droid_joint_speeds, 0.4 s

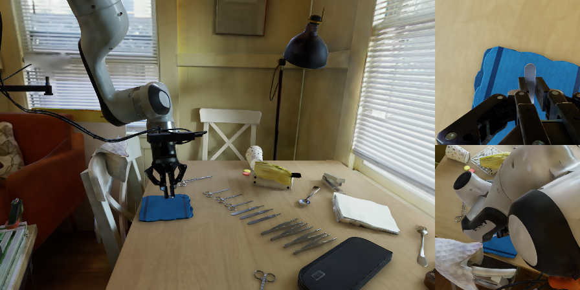R joints 23 24 4 -127 -34 132 -35, 464 160 60, -1 -42 -91, -100 0 1, 12. Camera 252 -579 432, 43 86 -27, 90 -44 3

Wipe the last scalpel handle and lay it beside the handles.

[-0.02, -0.05, 0.00, -0.07, 0.00, 0.02, -0.02, 1.00]
